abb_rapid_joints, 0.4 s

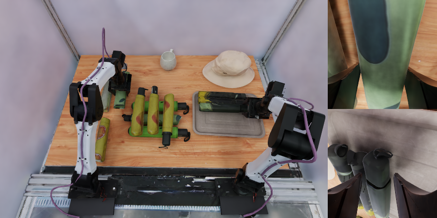R joints -23 99 55 -20 -7 75, 364 -409 37, 43 -7 -90, -90 10 -43, 47. L joints -9 140 119 -56 -6 -6, 491 239 18, 23 6 -97, -3 -100 -6, 63. Camera -110 -2 859, 51 1 -86, -1 -100 -2
T_ROB_R: MoveAbsJ [-23.4,98.8,54.8,-20.5,-6.7,74.8], vmax, fine, tool0;
T_ROB_R: g_MoveTo 47.0;
T_ROB_L: MoveAbsJ [-9.0,140.1,119.4,-56.1,-5.7,-6.2], vmax, fine, tool0;
T_ROB_L: g_MoveTo 62.9;

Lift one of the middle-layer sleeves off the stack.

T_ROB_R: MoveAbsJ [-22.0,87.7,53.1,-29.8,-8.2,74.0], vmax, fine, tool0;
T_ROB_R: g_MoveTo 45.7;
T_ROB_L: MoveAbsJ [-10.2,138.1,129.8,-69.5,-6.1,-8.0], vmax, fine, tool0;
T_ROB_L: g_MoveTo 63.6;
